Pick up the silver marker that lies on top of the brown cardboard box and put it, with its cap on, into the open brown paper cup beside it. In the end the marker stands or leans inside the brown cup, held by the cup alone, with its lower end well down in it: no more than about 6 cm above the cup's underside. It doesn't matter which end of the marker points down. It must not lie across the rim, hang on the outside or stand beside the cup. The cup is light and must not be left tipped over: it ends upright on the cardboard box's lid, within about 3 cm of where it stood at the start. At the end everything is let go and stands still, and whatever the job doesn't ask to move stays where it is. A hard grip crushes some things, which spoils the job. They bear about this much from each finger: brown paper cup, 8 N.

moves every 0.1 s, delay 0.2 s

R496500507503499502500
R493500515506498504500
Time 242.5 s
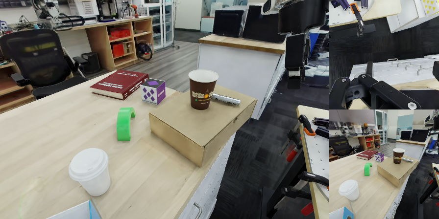C535 R572544331511593465433481429088e676445322

R488500526511497508500
R486499532513497510500
R491500521509498507500
R492501520509498506500
R486500528512497508500
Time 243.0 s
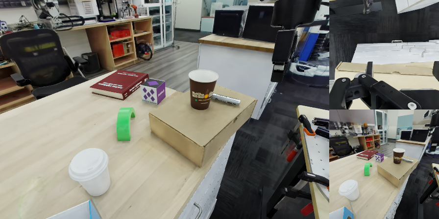C535 R567544341502598479437485423088e677446320

R490500523510498506500
R493501520509497506500
R489499523510497508500
R491500523509498507500
R494501518507498505500
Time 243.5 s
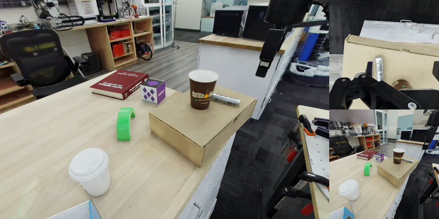C535 R561543352491599496443491418088e678446318

R492499516507498504500
R494500514506499504500
R496501511505499503500
R496500509504499503500
R498500507503499502500
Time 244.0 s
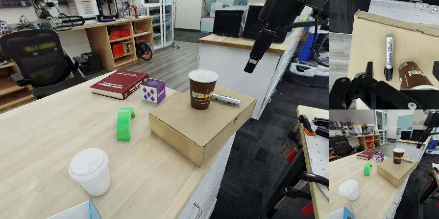C535 R558543361482598508446497416088e678447316

R498499506503499502500
R498499507503499502500
R497499508503500502500
R498500507503500502500
R499500504
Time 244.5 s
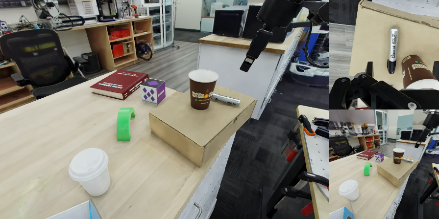C535 R556543364478597512447499415088e678447316

hold
hold
hold
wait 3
R500511500500500500464
R499521499500500500464
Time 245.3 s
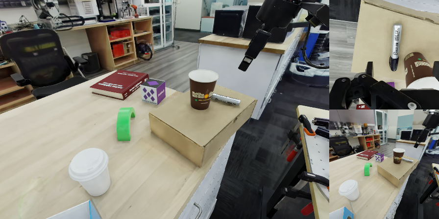C535 R555543366477596514447500415088e678447315

R498533499500500500466
R496535500500500500477
R497535500500500500487
R498520501
R498517501
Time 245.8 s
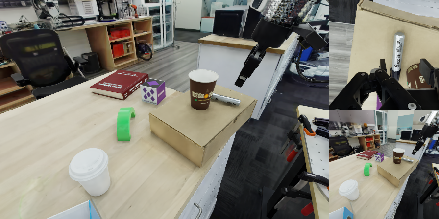C535 R555556365477596514447500415053e672445318

R497516501
R497522500
R497518501
R498512501
R499508501
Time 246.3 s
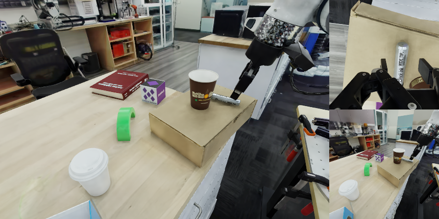C535 R555566365477596514447500415052e663443321

R498508501
R498507501
R498508500
R499508501
R499508501
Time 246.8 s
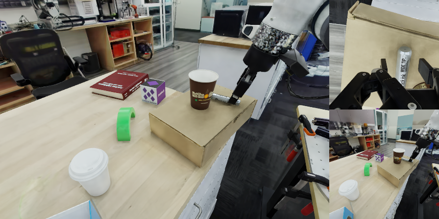C535 R554570365477596514447500415052e659442323

R499505501500500500460
R498503500500500500460
R499501500500500500460
R499501500500500500462
R499501501500500500472
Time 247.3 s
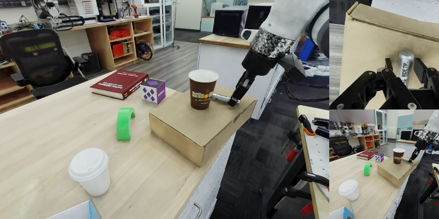C535 R554573366477596514447500415034e656442324

R499501501500500500480
R499501500500500500480
R499501500500500500480
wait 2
R501495501498501499490
R501490501497502499490
R501478501492505496490
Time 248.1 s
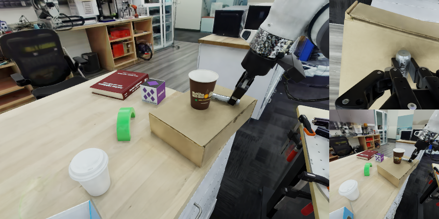C535 R554573366477596514447500415021e656442324

R501469499490507495490
R500461499487508493490
R500459500486509493490
R498458500485509492490
R496457500485509492490
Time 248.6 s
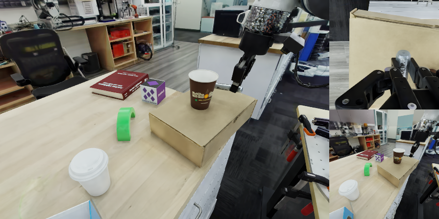C535 R554560367486599501436492423021e661442325

R494458498485509492490
R493458497485509493490
R490457491485509493490
R488458487485509493490
R483464482485509492490
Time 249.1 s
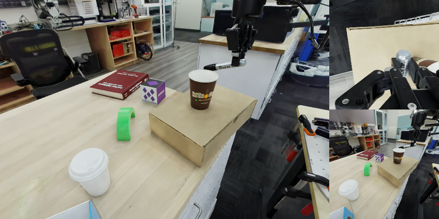C535 R552539367498597477422484440021e656442329

R482469480485509492490
R481474478486509493490
R481476477486510493490
R484481480488508495490
R488487486491505496490
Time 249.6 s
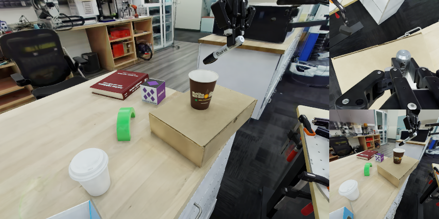C535 R543524358504588453410483460020e645442336

R492491490493503497490
R494490490494502498490
R494491492495502499490
R498493494497501500490
R498494493497501499490
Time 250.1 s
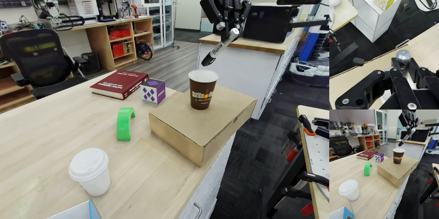C535 R537520353505580441406485471020e639444340

R497493492496502499490
R495492492495502499490
R496493493496502499490
R498494495
R500495496
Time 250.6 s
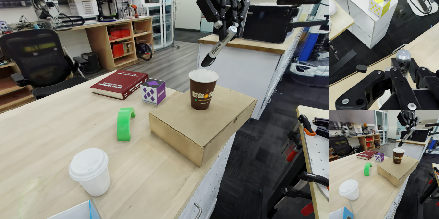C535 R535519351505577436404486475020e637444341

R501495497
R501495497
R501495497
R501495497
R501497497
R501499498
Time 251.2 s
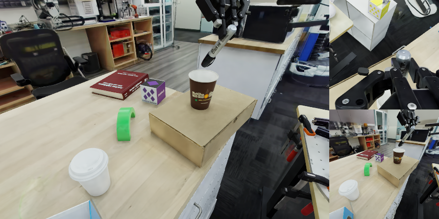C535 R535518350505576435404486476020e637444341

hold
hold
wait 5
R498505502498502499490
R496510503495503497490
R492521506491506495490
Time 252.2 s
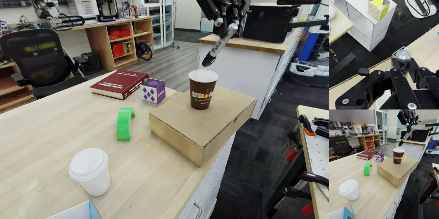C535 R535518350505576435404486476020e636444342

R490527508489508494490
R489529510488508494490
R490526509489507494490
R493516506493504496490
R495512505495504497490
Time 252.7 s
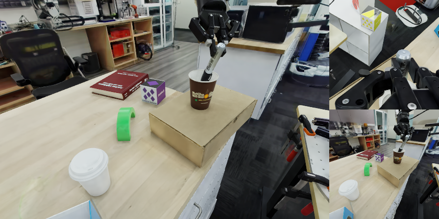C535 R531530353502563423401492491020e628448348

R496509504495504497490
R496513505494504497490
R496513505495503498490
R496507504497502498490
R498502502
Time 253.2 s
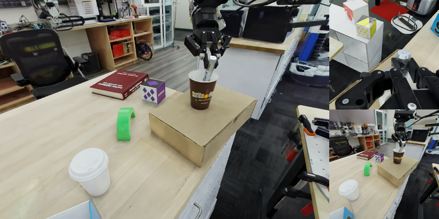C535 R529538355499555416400497499020e622451353

R498503502498500499490
R498505502497501499490
R498506503497502499490
R498506504497502499490
R498504502
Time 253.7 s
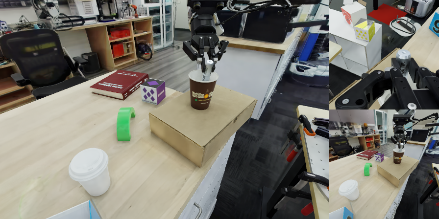C535 R528540356498552414400499502020e620453355

R499502501
hold
hold
hold
hold
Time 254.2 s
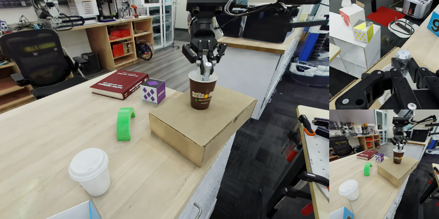C535 R527542357497550413400500503020e619454357

hold
R500500501499500499540
R500500501500500499540
R499500502500500500540
R500499502500500500540
R501495507500500500540
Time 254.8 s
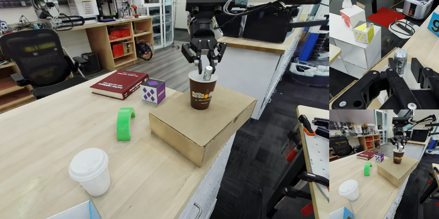C535 R527542357497549413400500503035e618455357

R501490511500500500539
R501478515500500500529
R501470516500500499519
R501463512500499499510
R501461507
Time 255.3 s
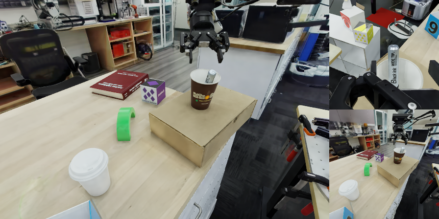C535 R527535362497549413400500504084e619454358

R501478502
R501495501
R501505500
R500503500
hold
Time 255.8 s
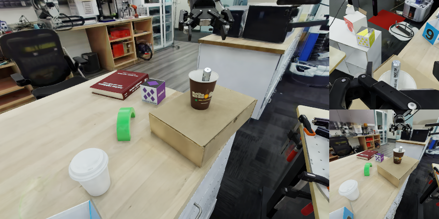C535 R527524365498549413400500503089e621454358

hold
hold
hold
hold
hold
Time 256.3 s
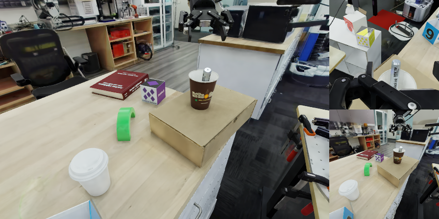C535 R527524365498549413400500503089e621454358

hold
hold
hold
hold
hold
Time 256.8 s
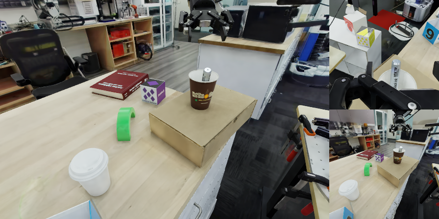C535 R527524365498550413400500503089e621454358

hold
hold
hold
hold
hold
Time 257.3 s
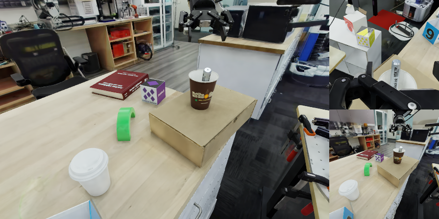C535 R527524365498549413400500503089e621454358

done
